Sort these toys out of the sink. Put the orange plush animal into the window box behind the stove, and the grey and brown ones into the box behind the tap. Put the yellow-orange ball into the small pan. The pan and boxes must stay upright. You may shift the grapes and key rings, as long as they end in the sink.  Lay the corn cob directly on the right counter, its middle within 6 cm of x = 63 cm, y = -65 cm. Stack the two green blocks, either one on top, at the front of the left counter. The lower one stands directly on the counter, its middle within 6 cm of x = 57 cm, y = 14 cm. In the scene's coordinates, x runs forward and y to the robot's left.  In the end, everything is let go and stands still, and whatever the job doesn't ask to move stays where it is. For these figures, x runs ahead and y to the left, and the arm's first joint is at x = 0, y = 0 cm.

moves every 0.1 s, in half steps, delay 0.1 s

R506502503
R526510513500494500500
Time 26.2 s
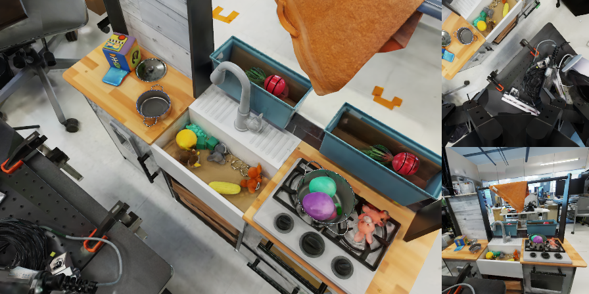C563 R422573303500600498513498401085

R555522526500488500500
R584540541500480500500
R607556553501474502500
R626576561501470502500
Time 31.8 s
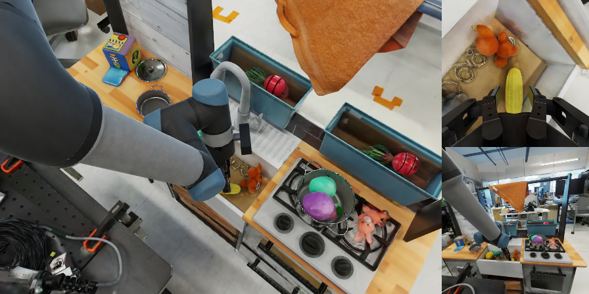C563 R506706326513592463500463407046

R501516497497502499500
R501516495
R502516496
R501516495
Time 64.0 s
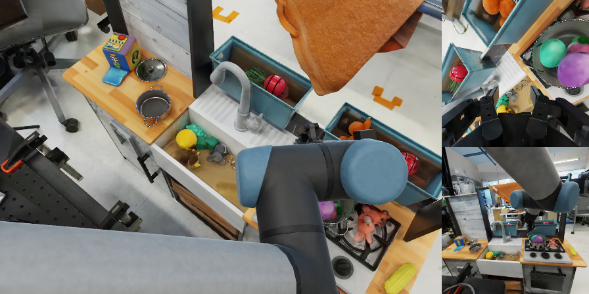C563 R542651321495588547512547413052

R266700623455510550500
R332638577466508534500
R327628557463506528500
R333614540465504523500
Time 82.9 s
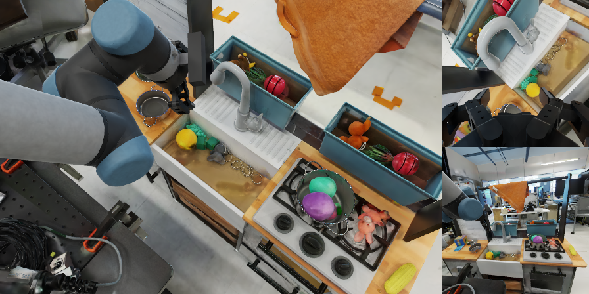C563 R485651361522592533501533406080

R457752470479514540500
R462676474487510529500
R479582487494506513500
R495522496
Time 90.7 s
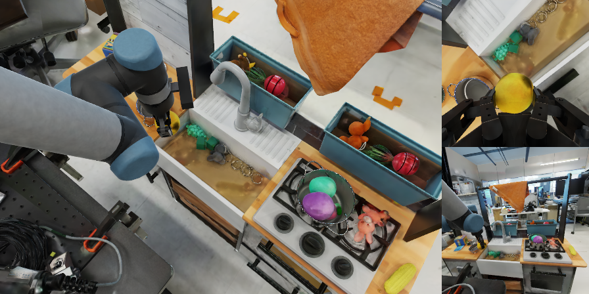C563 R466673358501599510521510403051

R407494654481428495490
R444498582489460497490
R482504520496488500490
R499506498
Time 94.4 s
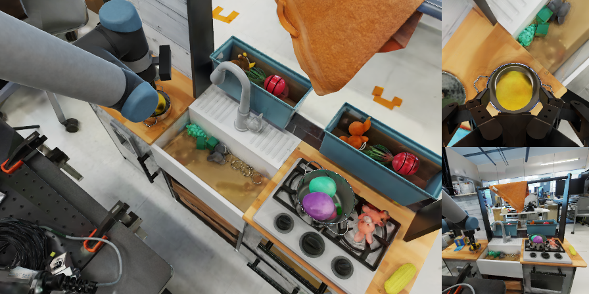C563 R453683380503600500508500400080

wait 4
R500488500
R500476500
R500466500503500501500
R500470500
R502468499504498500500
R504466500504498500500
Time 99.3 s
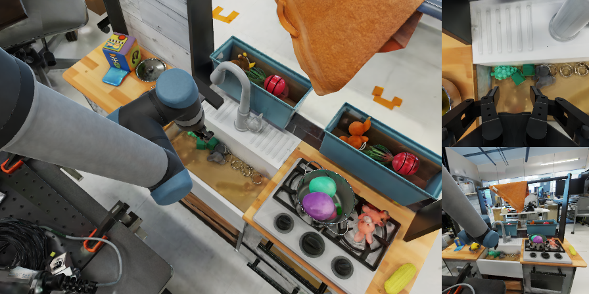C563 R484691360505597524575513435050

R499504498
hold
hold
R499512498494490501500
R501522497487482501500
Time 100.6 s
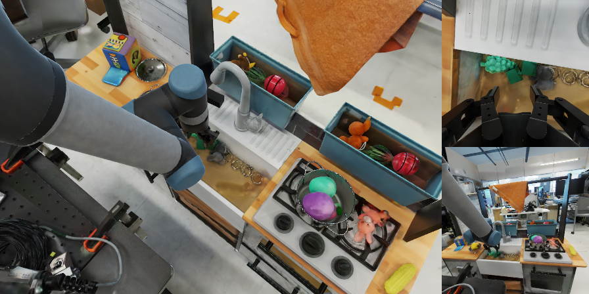C563 R485702359500600508588504452050

R499534503496494500500
R499528503
R499522503
R499516503
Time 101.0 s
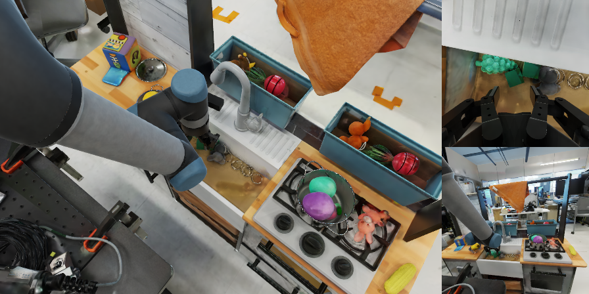C563 R485707359500600506589503454050

R499518503
R501516502500498500500
R501516502
R499516503
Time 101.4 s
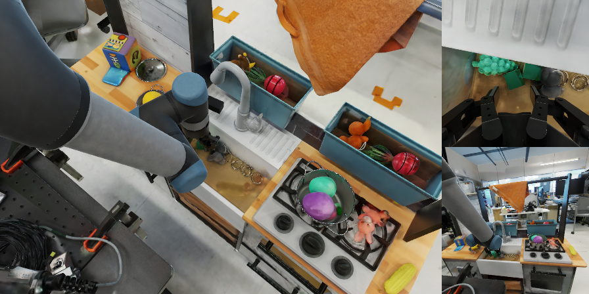C563 R485710359499600505589503455050

R501518506
R503520510
R505514509
R501508506
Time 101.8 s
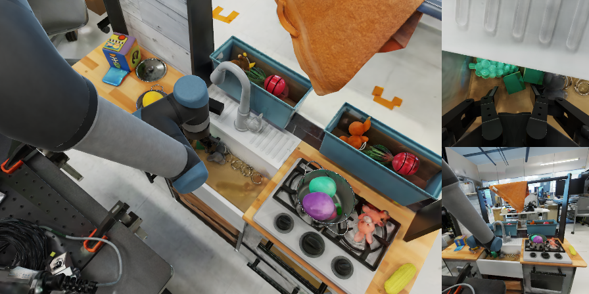C563 R485713359499600505589503455050

R499500503500500500460
R499500503500500500460
R501500502500500500460
R501500502500500500464
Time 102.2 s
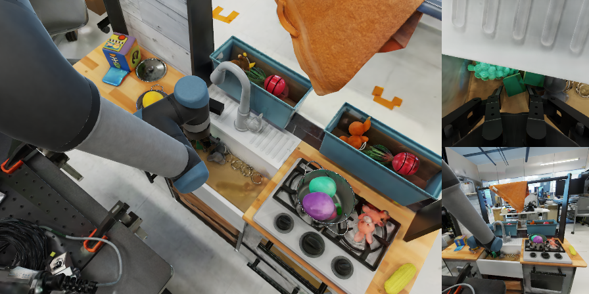C563 R485714360499600506589503455033

R498500501500500500470
R498500501500500500470
R500500500500500500470
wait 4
R500494500
R500488500
R500476500
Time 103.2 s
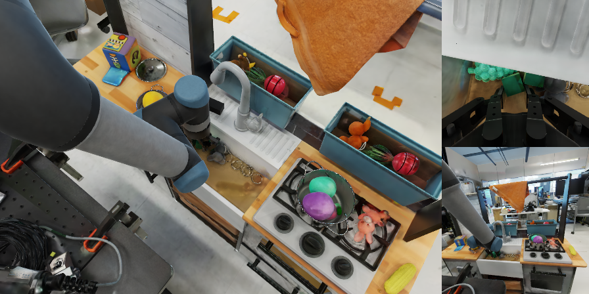C563 R485714360499600505589503455030

R502468499
R503462498
R503468498499502498490
R504466500
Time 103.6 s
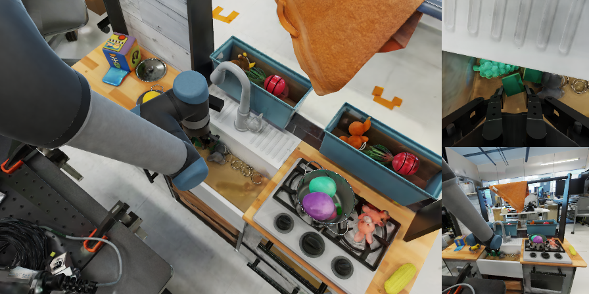C563 R485710360499600505589503455030

R506464499501504497490
R506460499
R503466498
R505466497501504497490
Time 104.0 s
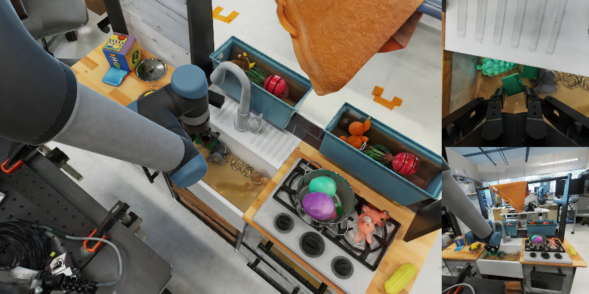C563 R485704359500600505589502454030

R507464496502506496490
R509460495502508496490
R508466498501506497490
R508468498500506496490
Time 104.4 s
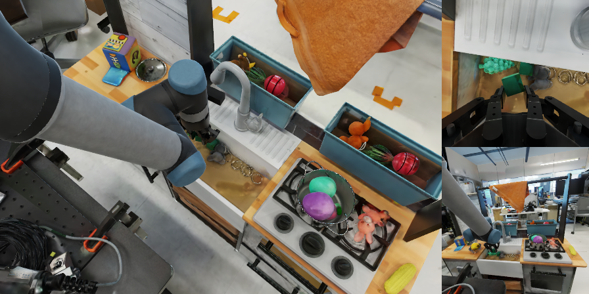C563 R486699358502600506587501451030

R509466495501508495490
R510462494503510494490
R510466494502508496490
R510468494501510495490
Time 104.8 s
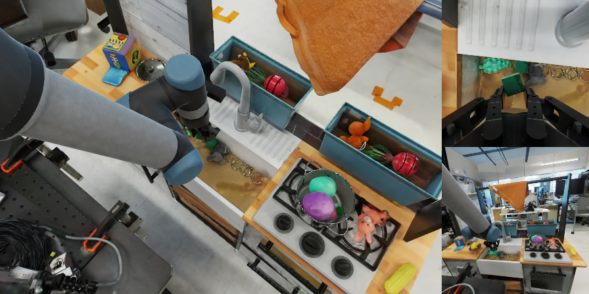C563 R487694357504600506585499447030

R514466492503512494490
R515464489502516492490
R514468492503512494490
R513470490502514492490
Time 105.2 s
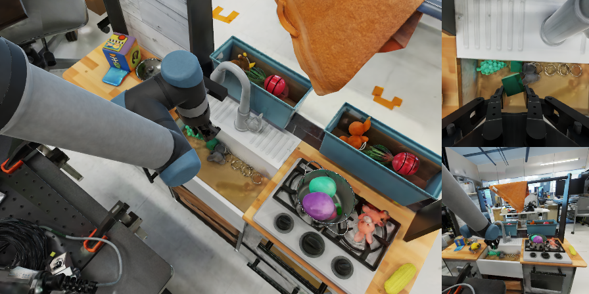C563 R489690356508599507581497441030

R516470488504516491490
R520466486503520489490
R518472487502518492490
R512480493501510495490
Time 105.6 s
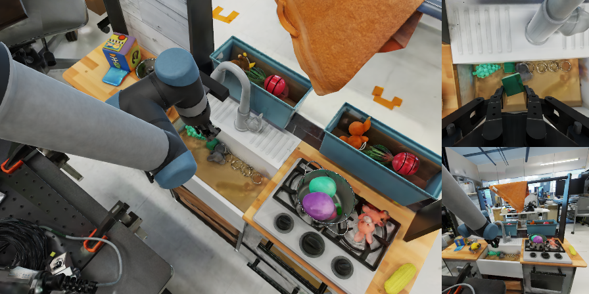C563 R491685354514599507574494433030

R505490497
R503492501
R503492501
R503492501
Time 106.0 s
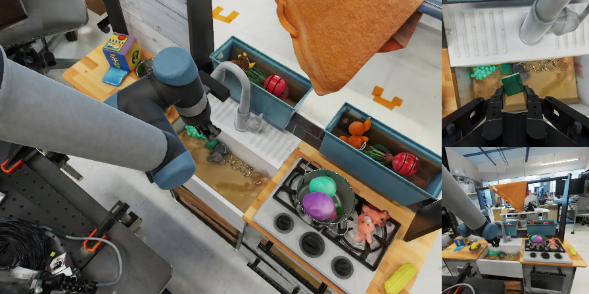C563 R492684353515599507572493431030

R503492501
R503496501
hold
hold
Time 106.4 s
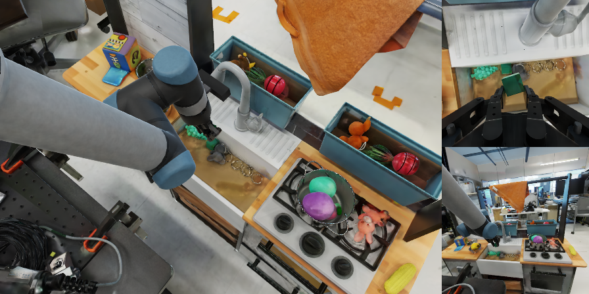C563 R492684353516599507572493431030

hold
R466478522500496500490
R378428569504482502490
R264374611505466504490
R310402583505472504490
R279398567505470504490
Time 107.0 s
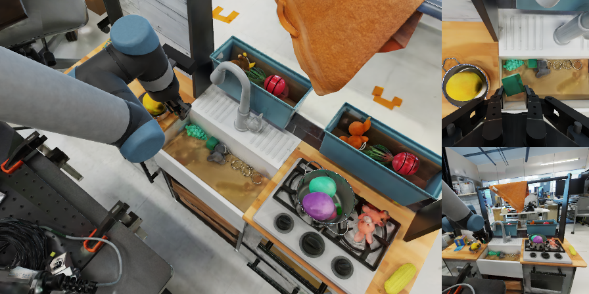C563 R467670365513599511580496440030

R274406542506470506490
R300420534503474505490
R383458510502486503490
R460488503
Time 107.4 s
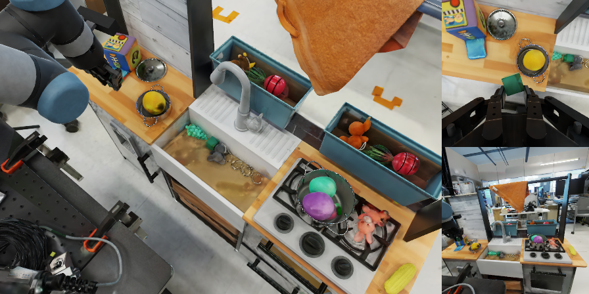C563 R433655373509598515588499453029

R466490501
hold
R497502499
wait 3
R498514501
R498526501
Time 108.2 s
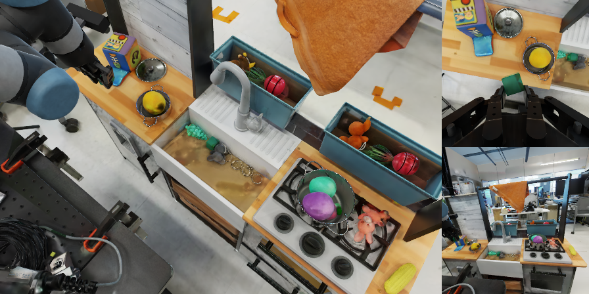C563 R429653373508598515589500455029

R499536503
R500528500
R500528500
R500530500
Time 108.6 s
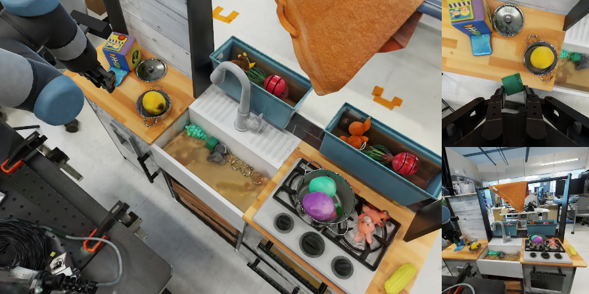C563 R429658373508598515589500455029

R501538502
R501530502
R501528502
R501530502
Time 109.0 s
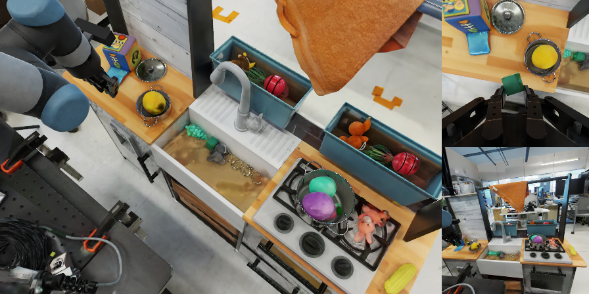C563 R429663374508599515589500455029

R501536502
R501528502
R501528502
R502530503
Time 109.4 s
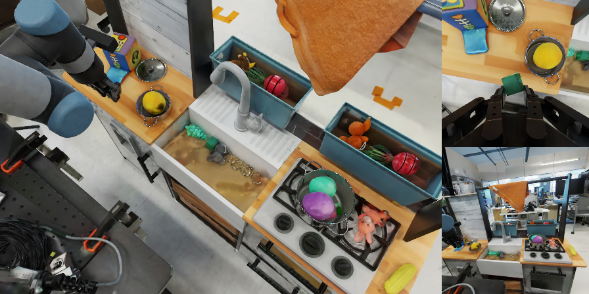C563 R429668374508599515589500455029

R502536503
R501528502
R501528502
R501530502
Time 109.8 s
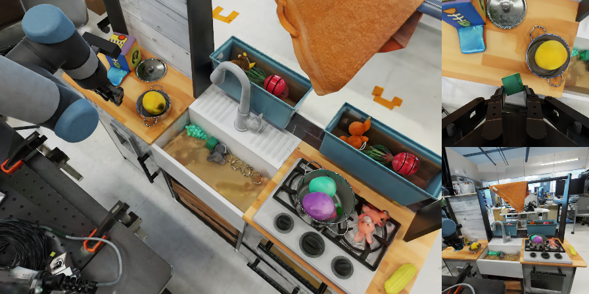C563 R429673374508599515589500455029

R499536503
R499528503
R501528502
R502530503
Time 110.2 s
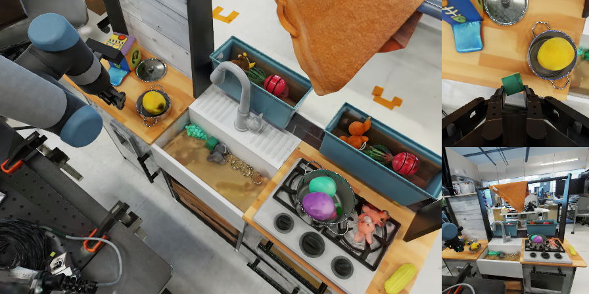C563 R429678374508599515589500455029

R501538502
R501530502
R501524502
R501518502
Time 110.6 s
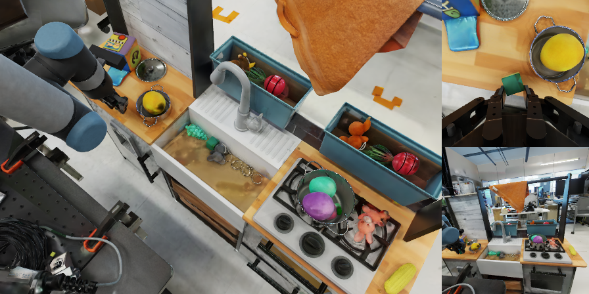C563 R429683374508599515589500455029

R501520502
R501518502
R501518502
R501518502
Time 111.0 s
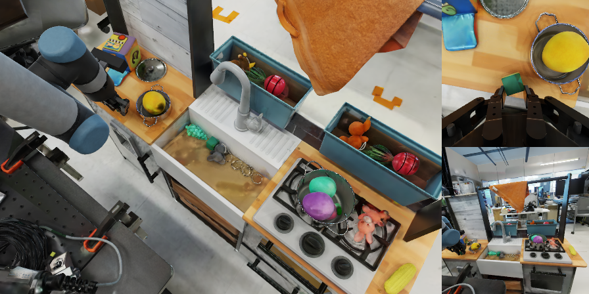C563 R429686375508599515589500455029

R500514500
R501510502
R500504500500500500520
R500504500500500500520
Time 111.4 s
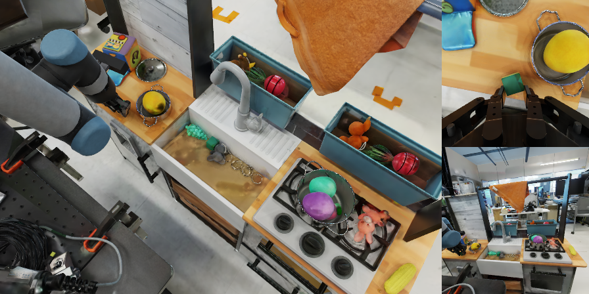C563 R429688375508599515589500455029

R500504500500500500520
R500502500500500500515
hold
hold
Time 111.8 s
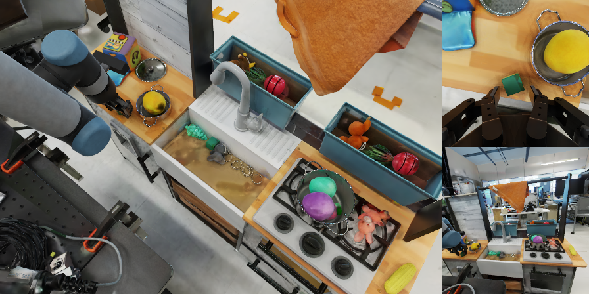C563 R429688375508599515589500455049

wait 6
R499488498
R498476497
R500466496
R501472497
R500472496500498500500
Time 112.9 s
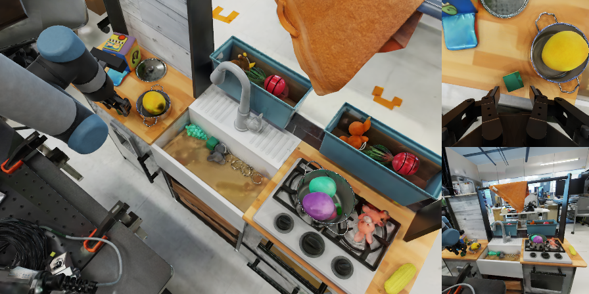C563 R429684374508599515589500455049

R499470494501496502500
R499464494
R501472495
R501472495500498504500
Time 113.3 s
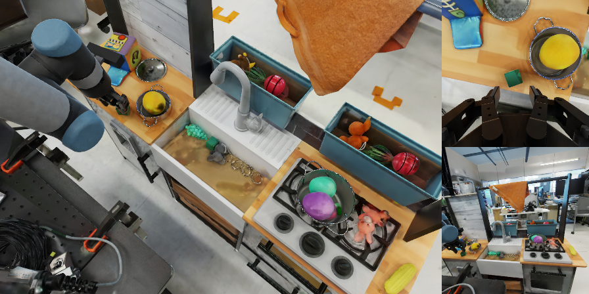C563 R428679373507599516590501457049

R502470492501496506500
R501464490501494506500
R500472493
R501472490503496505500
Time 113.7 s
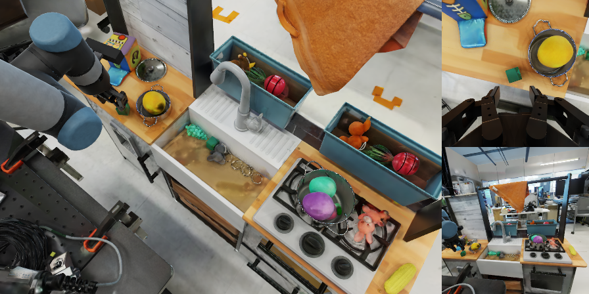C563 R428675372503599516591504458049

R502470487502494508500
R503466485503492510500
R503474489502492508500
R504476486504490511500
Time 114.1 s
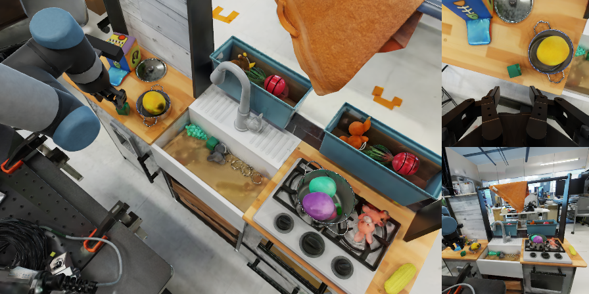C563 R429670370498598518592509462049

R503476482505488513500
R503470477506484518500
R503476482505488513500
R504486491502494508500
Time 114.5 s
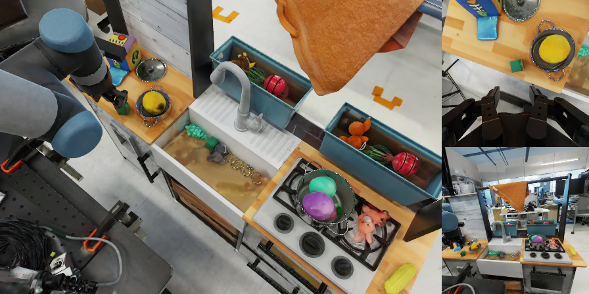C563 R429666367488597520594518470049

R503494498
hold
hold
hold
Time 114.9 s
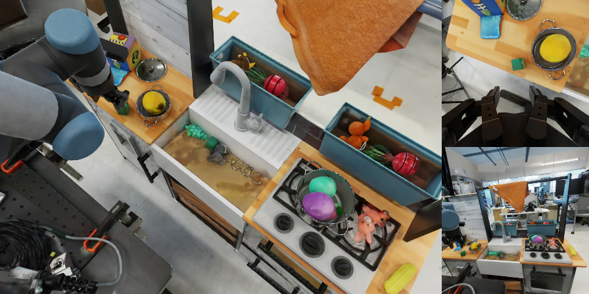C563 R429665366485597520594520471049

R537512499500502500500
R623548488498508501500
R727600464495518503500
R787638427494524506500
R691598439496516505500
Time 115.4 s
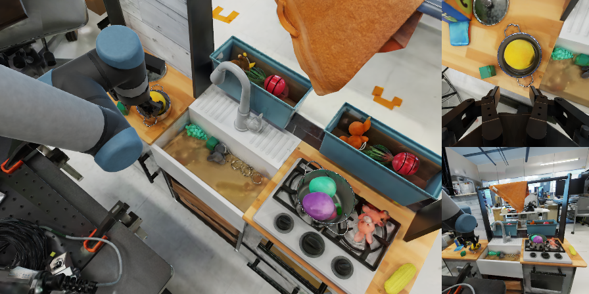C563 R455676363486597520591520465049

R658590429498512504500
R606566443499508503500
R590558452499508503500
R521518485
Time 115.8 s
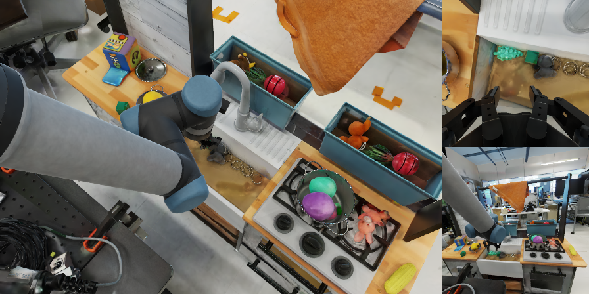C563 R484691351485597520588522457049

R497504499
hold
R499504498
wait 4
R501508509498508492500
R500516516496516486500
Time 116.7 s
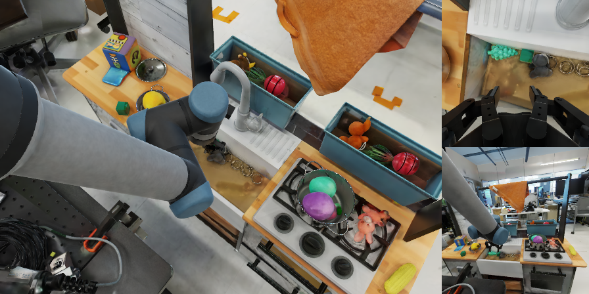C563 R485693350485597520587522456049

R500524523495522480500
R497524523494522482500
R498528520495516484500
R497530515496512489500
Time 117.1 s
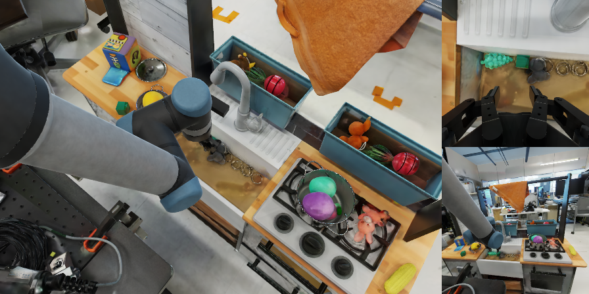C563 R486696354499598518583511445049

R499532514497510490500
R499530514498510492500
R501530513499508494500
R502532511500506496500
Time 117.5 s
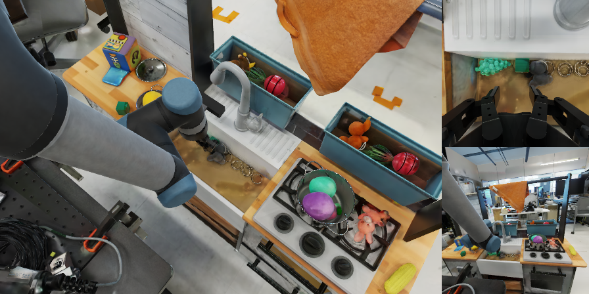C563 R486702356505599516580505440049

R503532510500506496500
R503532510500504496500
R502526508
R501520506
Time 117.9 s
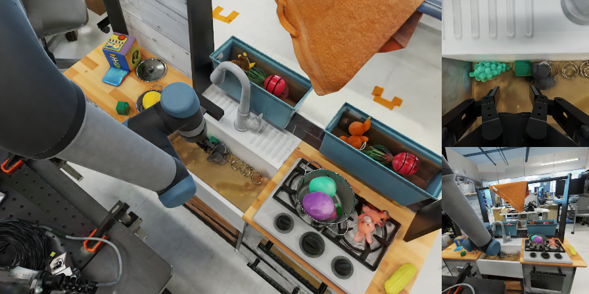C563 R486708358508598515578503437049

R500516504
R500516504
R500516504499502498500
R502516503
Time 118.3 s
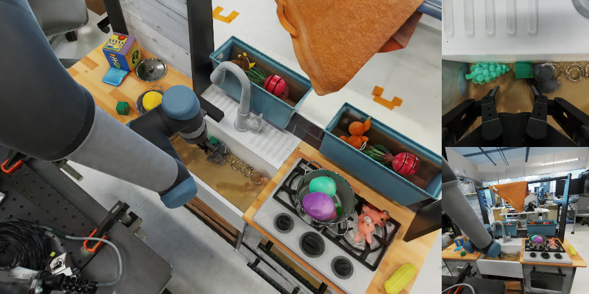C563 R486711358509598515578503437049

R512510497
R522506490
R528500484
R519500489
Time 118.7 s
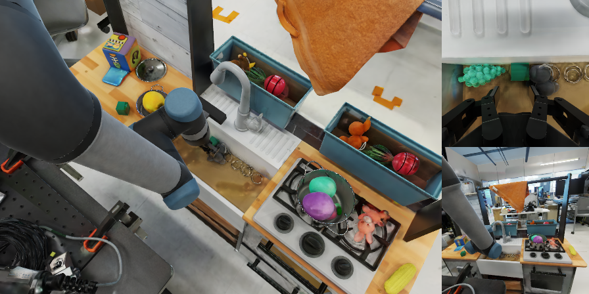C563 R489712357509598515577502437049

R512502497
R510502506
R515506514500500500494
R517508520500500500494
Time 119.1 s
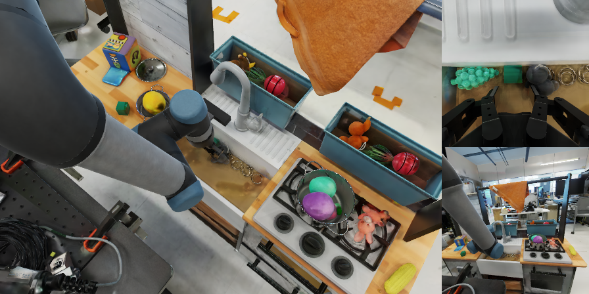C563 R491713357510598515577502437049

R515512526500500500494
R509508516
R503504510
R501502502500500500460
